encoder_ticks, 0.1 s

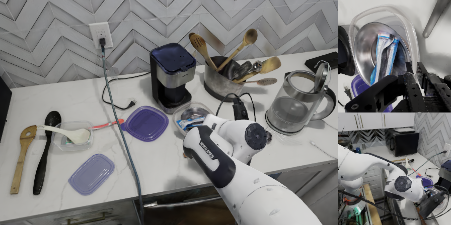R joints 40 -31 -84 -143 -1 165 -144, 455 -341 70, 60 4 -80, -80 -6 -60, 13. Camera -1 -39 865, 59 -20 -78, -31 -95 0
2504,1700,1093,417,2040,3921,413,13

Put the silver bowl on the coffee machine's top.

2504,1691,1092,418,2039,3917,407,0
